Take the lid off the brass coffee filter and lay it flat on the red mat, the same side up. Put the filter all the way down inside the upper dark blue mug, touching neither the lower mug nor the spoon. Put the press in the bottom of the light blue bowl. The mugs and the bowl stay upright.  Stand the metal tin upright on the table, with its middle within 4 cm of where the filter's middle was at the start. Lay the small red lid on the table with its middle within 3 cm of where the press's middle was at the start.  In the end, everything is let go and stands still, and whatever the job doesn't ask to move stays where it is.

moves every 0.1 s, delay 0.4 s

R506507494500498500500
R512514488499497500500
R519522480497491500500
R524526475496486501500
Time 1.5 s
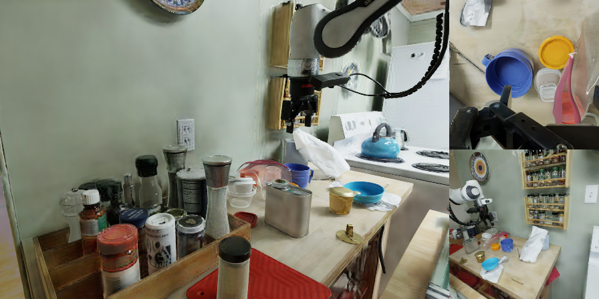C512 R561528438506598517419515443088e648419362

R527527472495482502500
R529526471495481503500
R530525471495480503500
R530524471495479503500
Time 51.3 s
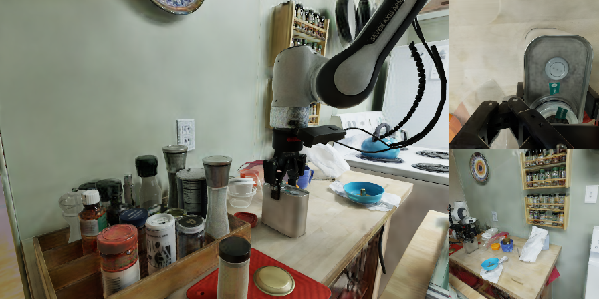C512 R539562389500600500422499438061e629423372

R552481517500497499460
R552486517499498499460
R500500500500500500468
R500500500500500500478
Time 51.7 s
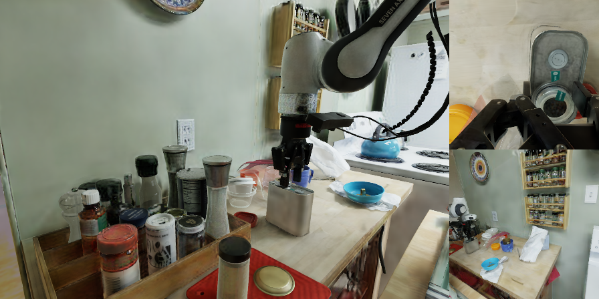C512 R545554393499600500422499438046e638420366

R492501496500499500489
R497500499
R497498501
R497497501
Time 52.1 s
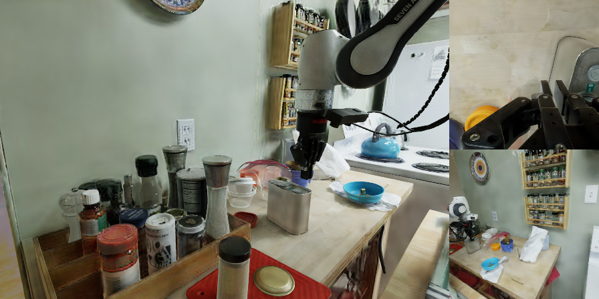C512 R555552397499600501422500437007e645419361

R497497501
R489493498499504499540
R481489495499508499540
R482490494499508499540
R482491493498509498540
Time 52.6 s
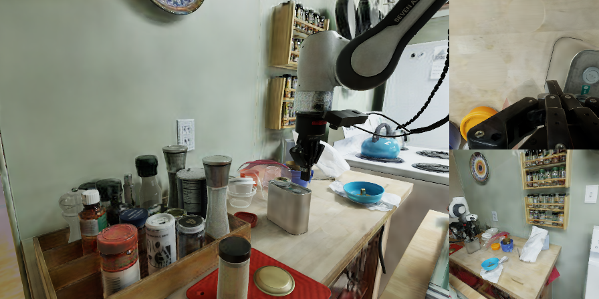C512 R554553396499600501422500437000e644419361

R484493493498509497540
R484494494498509497540
R485495494498509497540
R488496495498507497536
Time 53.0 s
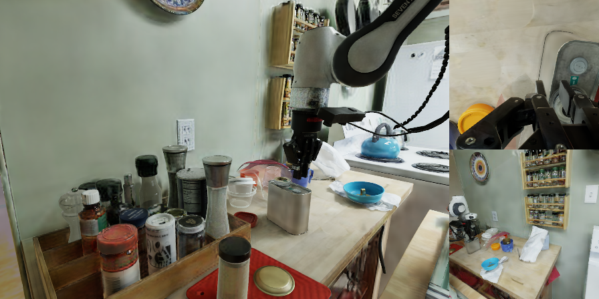C512 R549551395497600502418499443032e643420361

R490499497498505497527
R492502497499504496517
R493504498499503496508
R494505497499502497500
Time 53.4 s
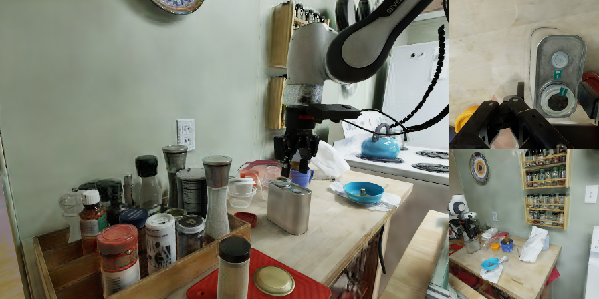C512 R545550393497600500413498450070e641420363

R496503498499502497500
R497501499
R498499500
R498498500
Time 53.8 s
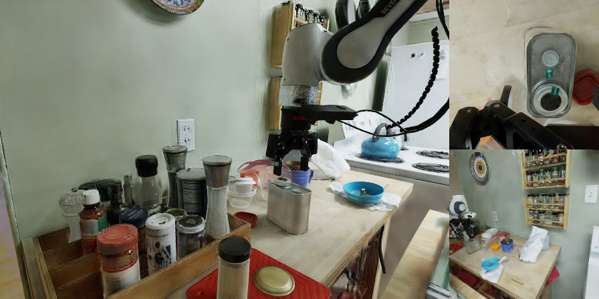C512 R543551393498600500412498453088e639420364

R498497500
R499498500
R500498500
hold
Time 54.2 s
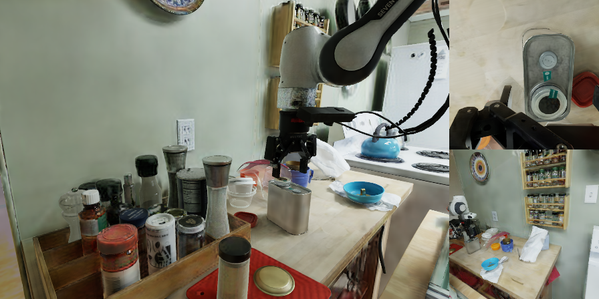C512 R542552392499600499411498454088e638420365

hold
hold
hold
hold
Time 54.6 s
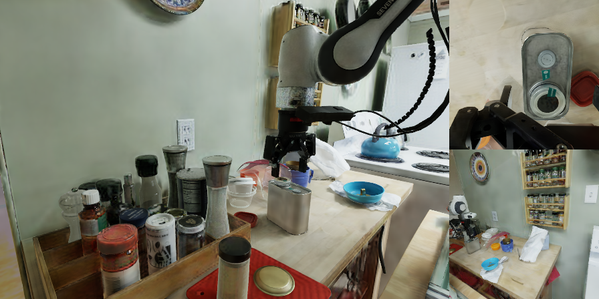C512 R542551392500600499411499454088e637420366

hold
R497509501500498500500
R494519501500496500500
R493526501500496500500
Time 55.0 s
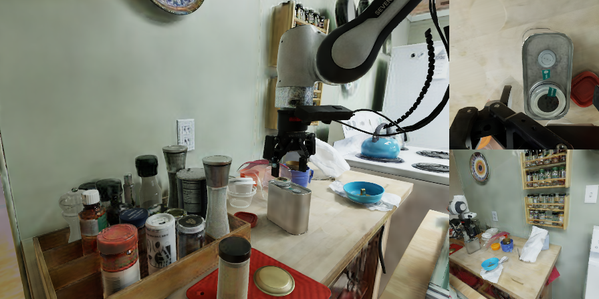C512 R542551392500600499411500454088e637421366

R491531501500496501500
R492529501499498502500
R493524500
R494517500
R494512501
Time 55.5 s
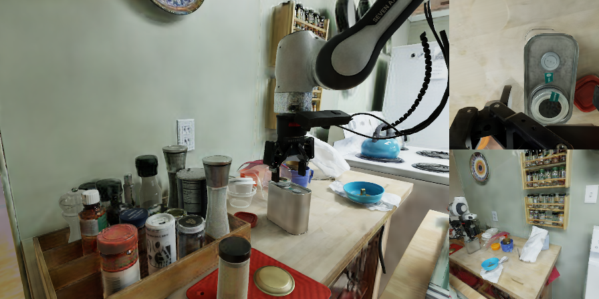C512 R542555393502600500413502451088e634421368

R495507501501500503460
R495504501501500503460
R496502501501500502460
R496501501500500502460
